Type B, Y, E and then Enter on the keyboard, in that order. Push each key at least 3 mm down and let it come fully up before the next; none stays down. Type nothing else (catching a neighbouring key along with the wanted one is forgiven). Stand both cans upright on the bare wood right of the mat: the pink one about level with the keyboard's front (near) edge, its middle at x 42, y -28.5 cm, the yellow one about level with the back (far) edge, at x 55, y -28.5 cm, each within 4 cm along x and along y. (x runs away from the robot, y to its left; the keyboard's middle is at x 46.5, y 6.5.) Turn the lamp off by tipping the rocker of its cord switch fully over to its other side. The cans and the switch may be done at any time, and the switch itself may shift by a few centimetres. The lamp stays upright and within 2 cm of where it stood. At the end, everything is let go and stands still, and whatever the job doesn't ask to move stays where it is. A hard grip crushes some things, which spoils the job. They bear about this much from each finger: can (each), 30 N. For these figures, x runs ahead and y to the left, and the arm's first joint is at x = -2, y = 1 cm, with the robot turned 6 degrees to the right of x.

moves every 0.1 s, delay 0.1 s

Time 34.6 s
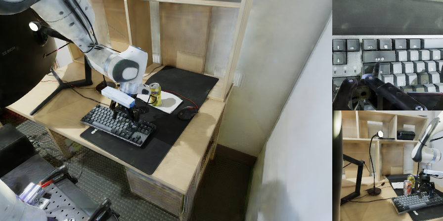C539 R448647403472593477415487551089e421504341

R496424521508499488500
R493439526508499488500
R493455531507500489500
R495470531507500490500
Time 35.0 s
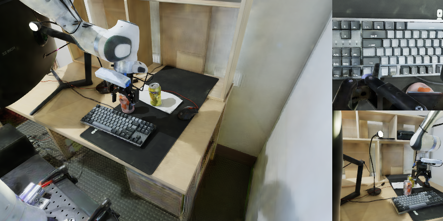C539 R449626413484598487413492548089e414496333

R498484536507500490500
R501492540507500490500
R502495541506500490500
R502497533504501493500
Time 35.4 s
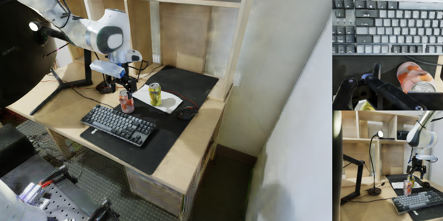C539 R448622424493600495412496547089e411495333

R502501530503501495500
R502502528502501497500
R503503526
R502503524501501498500
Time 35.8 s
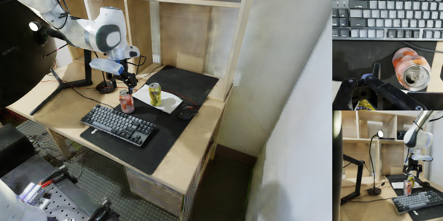C539 R448622430497600498412498547089e411496335

R502503522
R501502519
R501501518500500498500
R500501517
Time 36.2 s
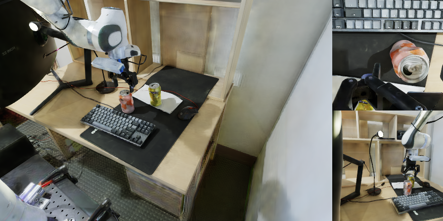C539 R449623435498600500412498547089e412498338

R500501516
R500501514
R500500511
R499500508
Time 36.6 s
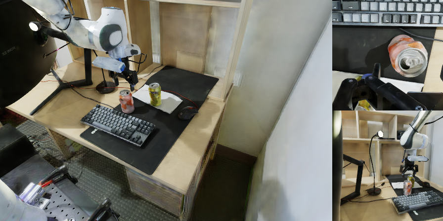C539 R449624438499600500412499547089e413500340

R499499506
R498499504
R498499504
R498499504
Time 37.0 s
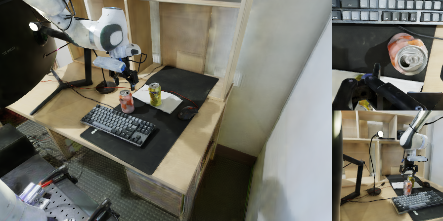C539 R449624439499600500412499547089e413500341

R498499503
hold
hold
R501500498
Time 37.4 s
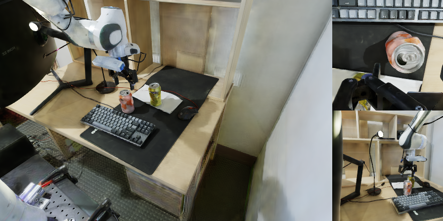C539 R449624440499600500412499547089e413500341

R502500498
R501500498
hold
hold
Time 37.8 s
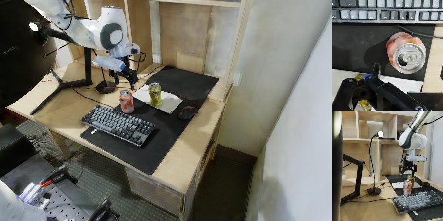C539 R449624440499600499412500547089e413501342

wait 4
R500502499
R499505499
R499508499
R498511499
R498512500
R498512500
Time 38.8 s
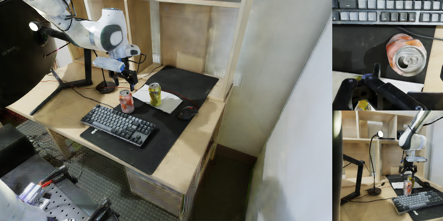C539 R448626439499600498412500547089e413501342

R499512501
R500509502503500498500
R500510502503500498500
R500510502503501498500
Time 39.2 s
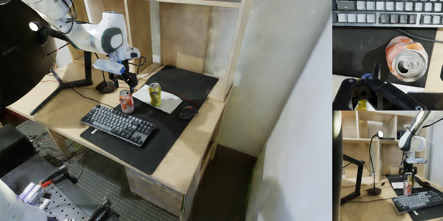C539 R448628439499600497412500547089e413502343

R500511501
R500512501
R501513501
R501513501
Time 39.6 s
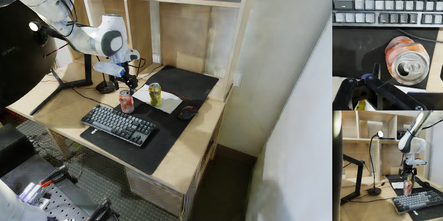C539 R448631439499600498412501547089e413503344

R501513501
R500510501
R500507501
R500504501
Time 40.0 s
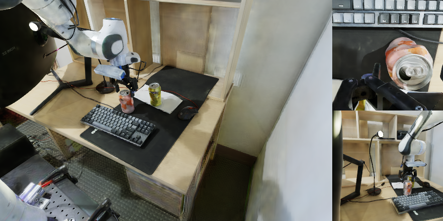C539 R448634439499600498412501547089e414504345

R500502501
R501501501
R500501500
hold
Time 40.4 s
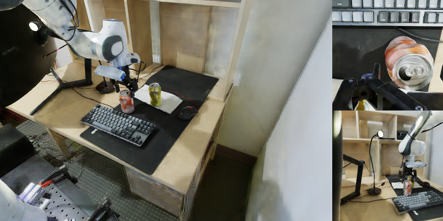C539 R448634439500600499412500548089e414504346

hold
hold
R500498499
R500497499
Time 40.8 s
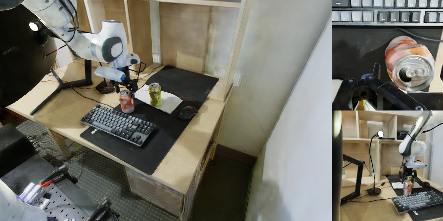C539 R448635439500600500412500548089e414504346

R500497499
R500498499
R499498499
hold
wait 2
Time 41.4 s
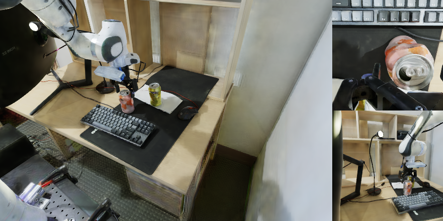C539 R448634439500600500412500548089e414504345

hold
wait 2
R500500500500499501476
R500500500500500501476
R500500500500500501478
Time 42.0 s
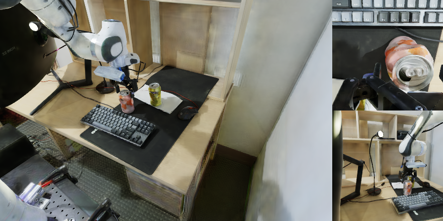C539 R448634439500600500412500548076e414504345

R500500500500500501488
hold
hold
hold
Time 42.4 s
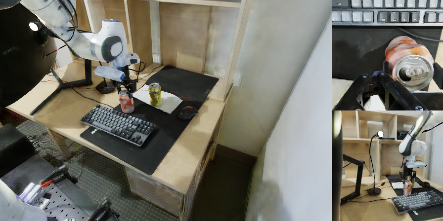C539 R448634439500600500412500548065e414504345

hold
hold
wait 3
R498494501
R498488501
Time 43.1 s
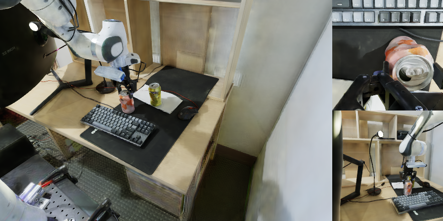C539 R448634439500600500412500548065e414503345

R499476501
R500466501
R501458502
R501455501
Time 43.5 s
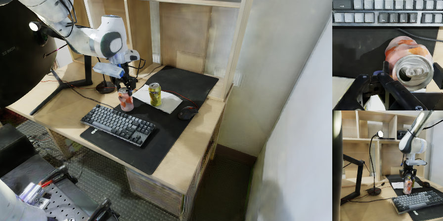C539 R448629439500600500412500548065e413502343

R500467501
R500481501
R500493501
hold
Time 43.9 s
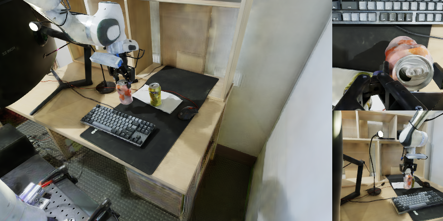C539 R448619439500600500412500548065e411498339

hold
R501501502
R501501502
R501501502
R501501502
R501501502
R501501502
R501501502
R501501502
R501501502
R501500502
hold
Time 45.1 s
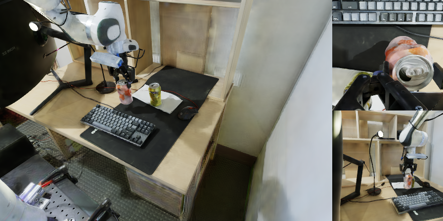C539 R448619439500600500412500548065e411499339

hold
hold
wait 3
R508500487
R517500475
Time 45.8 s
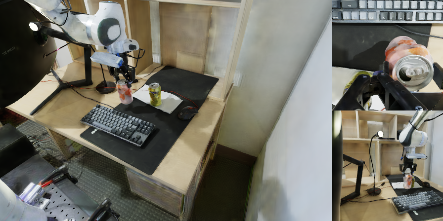C539 R448619439500600500412500548065e412499339

R518500474
R521498466
R522496461
R523494456
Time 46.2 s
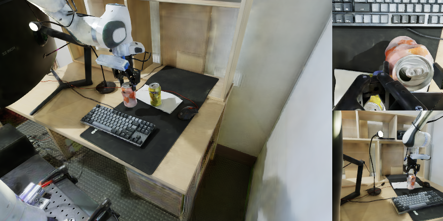C539 R455621434499600499412499548065e413498338

R517493463
R517493462
R518493461502500498500
R522494457502500498500
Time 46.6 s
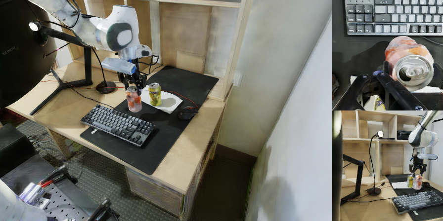C539 R463620423498600497412499548065e414496333

R518495465503500498500
R519495464503500498500
R519495463503500497500
R522495459503500497500
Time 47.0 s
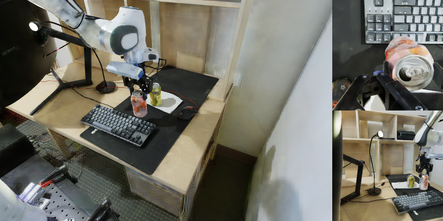C539 R469620415498600497412499548065e415494329

R517495466503500498500
R518495464503500498500
R519495463503500498500
R523495459503500497500
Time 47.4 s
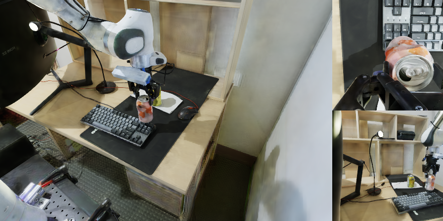C539 R478620404498600497412499547065e416493325

R517495467503500497500
R518495466503500498500
R518495465503500498500
R522495461503500498500
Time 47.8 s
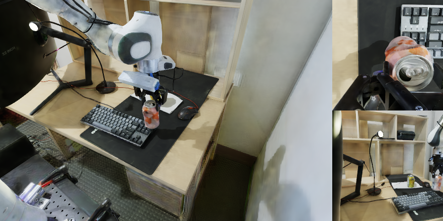C539 R485620395498600498412499547065e416492322

R517495468502500497500
R518495467502500497500
R519495466502500497500
R522495461502500497500
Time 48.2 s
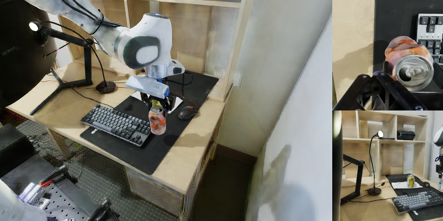C539 R492619386498600498412499547065e417491320

R518495467502500497500
R518495466503500497500
R519496466503500497500
R522496462503500497500
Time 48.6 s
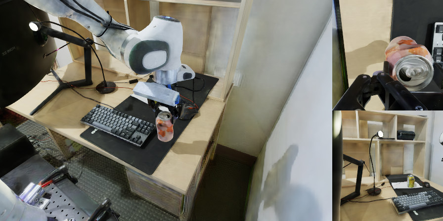C539 R499619377498600498412499547065e419491318

R517496469502500497500
R517504470502500497500
R517511471502500498500
R518517470502500498500
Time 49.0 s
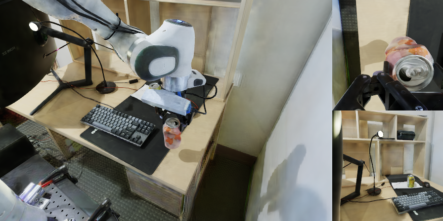C539 R506619367498600498412499547065e421491316

R516517476502500497500
R512522483501500497500
R507524491501500497500
R504525496
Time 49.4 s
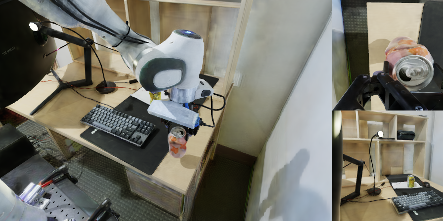C539 R510625361497600499412498547065e424493317

R504523496501500497500
R504519496501500497500
R504515496501500497500
R504512496501501497500
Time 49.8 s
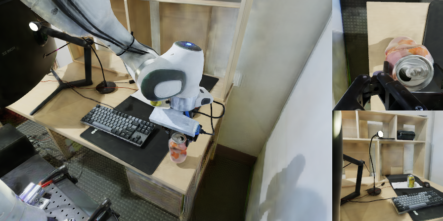C539 R510630360497600499412498547065e426494319

R503511497501501497500
R503511497501500497500
R503511497501500497500
R503508497501500497500
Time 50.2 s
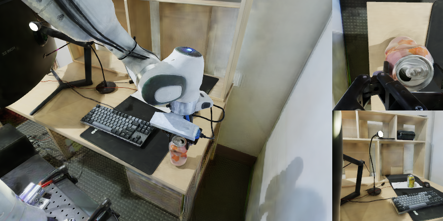C539 R511633360497600499412498547065e428495320

R503505498501500497500
R502502499501500497500
R502501499502500497500
R502501499502500497500
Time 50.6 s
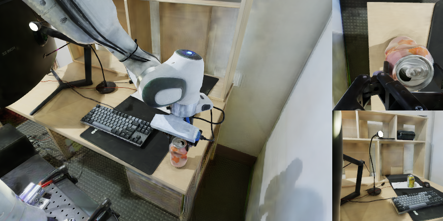C539 R511635360497600499412498547065e429496321

R502501499501500497500
R500501499
R499501499
R498501499
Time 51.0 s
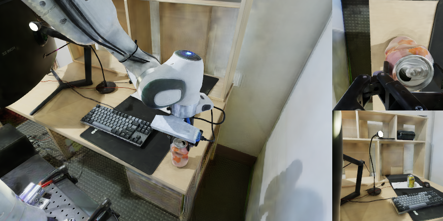C539 R512635360499600500412500547065e429496321

R498501499
R497501498
R497501498500500500524
R497501498500500500524
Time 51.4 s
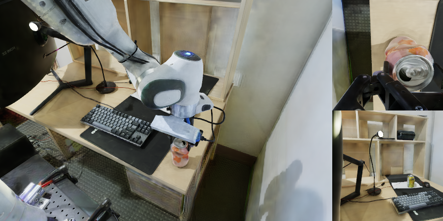C539 R512635360500600500412500547066e429496321

R497501498500500500522
R499499500500500500512
R500497501
R501497501
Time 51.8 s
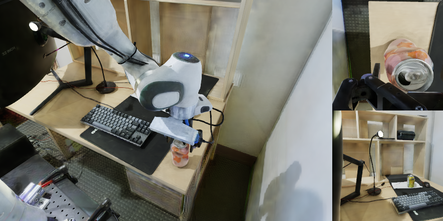C539 R511636359500600500412500547089e429496321

R501497501
R501497501
R501497501
R501497501
R500497501
hold
R500484501
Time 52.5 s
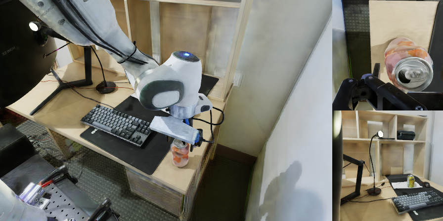C539 R511635359500600500412500547089e428496320

R501469502
R497456517
R492449530
R487461540
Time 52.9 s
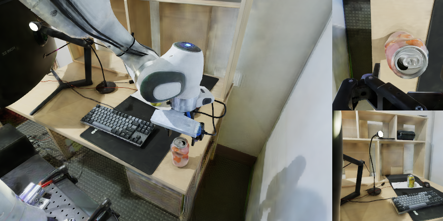C539 R512626364501600502411500546089e425494318

R484477545
R484493545497502501500
R490502530496502501500
R492505529496502501500
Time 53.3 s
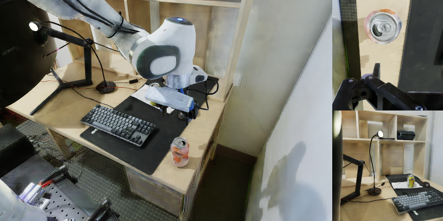C539 R506618378501600503411499545089e421492318

R494506532496502501500
R494507539496502501500
R496507531496502501500
R495508534496502501500
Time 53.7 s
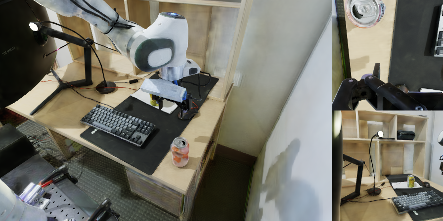C539 R503617388501600504411499545089e421493322

R495508535496503501500
R494508541496503501500
R496508532496502501500
R496508534496502501500
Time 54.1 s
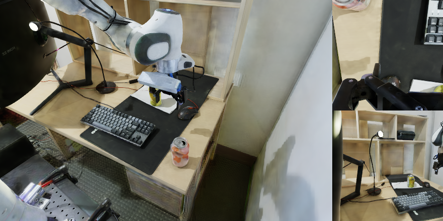C539 R500617399500600504411499546089e422495326

R496509536496502501500
R495508542496502501500
R496509533495502500500
R496510535495502500500
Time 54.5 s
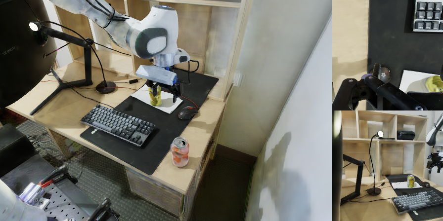C539 R497617409500600504411498546089e422497330

R496511537495502500500
R495510542496502500500
R497510533496502500500
R497512535496502500500
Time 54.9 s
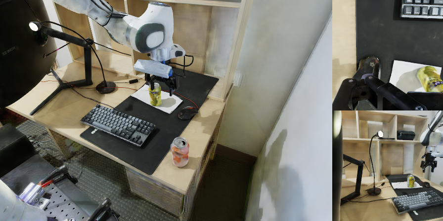C539 R493617421500600504411498546089e423501335

R496513537495502500500
R495513543495502500500
R497513534496502500500
R497514536496502500500
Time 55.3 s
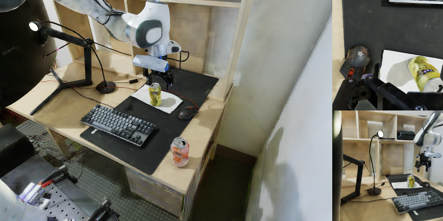C539 R490617432499600504411498545089e424505341

R497515538496503500500
R496514541496503500500
R497514535496502499500
R498515532495502499500
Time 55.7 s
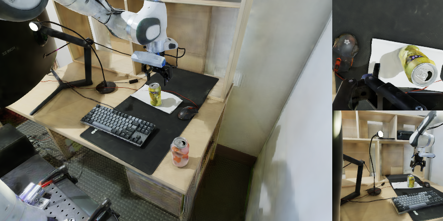C539 R487618443499600504411497546089e425509346

R499515527495502499500
R500515524496502499500
R501514521496502499500
R501514517496502499500
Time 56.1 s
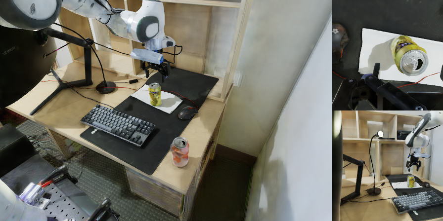C539 R486619450499600504411498546089e426514351

R501513514496502499500
R501513512496502499500
R500513510496502499500
R500513510495502499500
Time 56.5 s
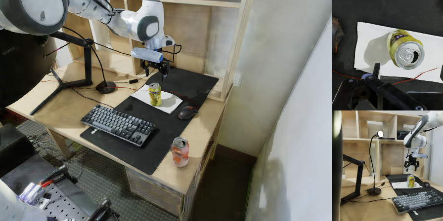C539 R485619454499600504411497546089e426517353

R499513510495502499500
R500513507496502499500
R501513504496502499500
R502512501496502499500
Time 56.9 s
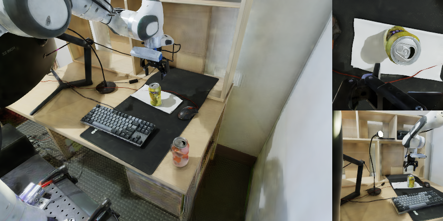C539 R485619456499600503411498546089e426519355

R502512500496502499500
R501511499496502499500
R501512499496502499500
R501510500497502499500
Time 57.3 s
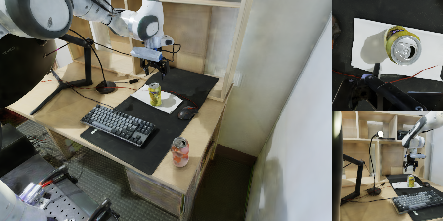C539 R485621456499600502411499546089e427520355

R501508501
R501504501
hold
R501498499
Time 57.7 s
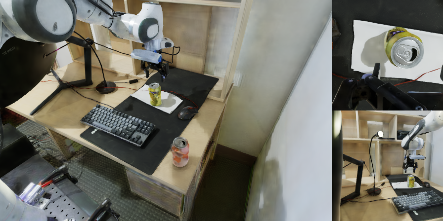C539 R485623457500600500412500548089e427522357

R500497498
R500498498
R500499498
R499499498
R499499498
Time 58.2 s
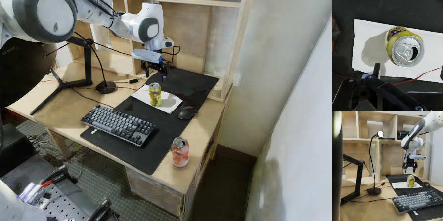C539 R485623457500600500412500548089e427522357

R498499498
R498499498
R498499498
R499499498
R499499498
R499499498
R499499498
R498499498
R499499499
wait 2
